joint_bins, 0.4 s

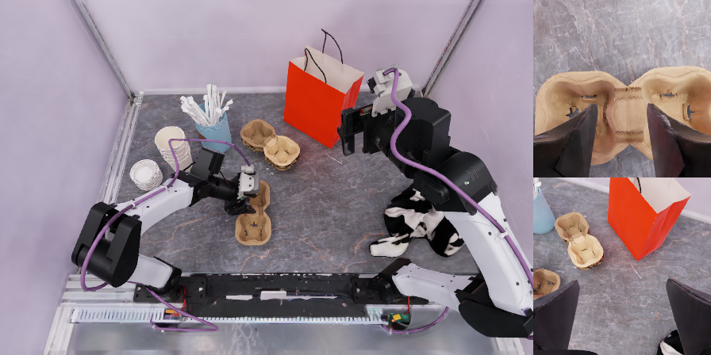R joints 35 63 93 -50 17 3, 263 -171 415, 90 29 -33, 33 -94 6, 86. L joints -25 82 43 -18 48 51, 232 74 90, 1 -83 -55, -100 1 -4, 46. Camera -172 4 953, 49 3 -87, 1 -100 -3

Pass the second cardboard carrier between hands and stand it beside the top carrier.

128 128 128 128 128 128 255 129 143 145 156 109 87 154
